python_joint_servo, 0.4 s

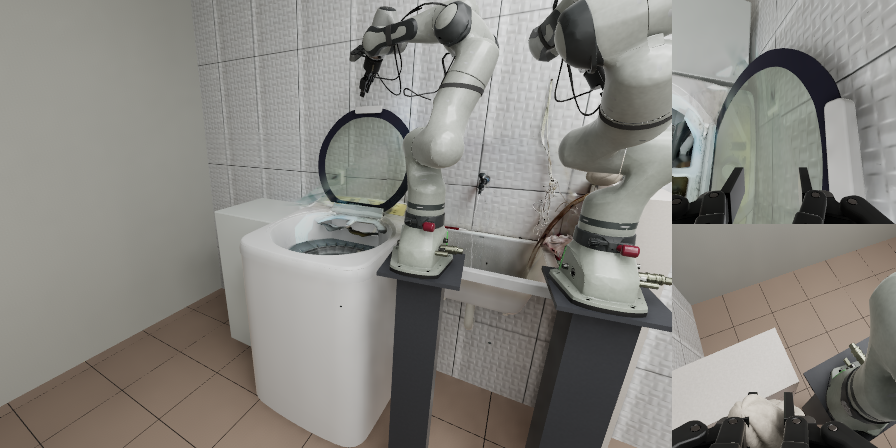R joints -17 -57 23 -143 -11 76 110, 194 -266 520, -28 -47 -84, -87 49 1, 22. L joints 122 -27 -70 -99 -33 126 -35, 545 621 653, 45 42 -78, 89 -11 45, 44. Camera -951 78 513, 86 40 -31, 42 -91 -1
right.servo_j([-0.301, -0.993, 0.402, -2.503, -0.192, 1.325, 1.926])
right.gripper.move(0.022)
left.servo_j([2.125, -0.473, -1.227, -1.728, -0.578, 2.206, -0.606])
left.gripper.move(0.044)

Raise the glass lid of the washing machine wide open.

right.servo_j([-0.312, -1.037, 0.290, -2.565, -0.289, 1.373, 1.842])
right.gripper.move(0.000)
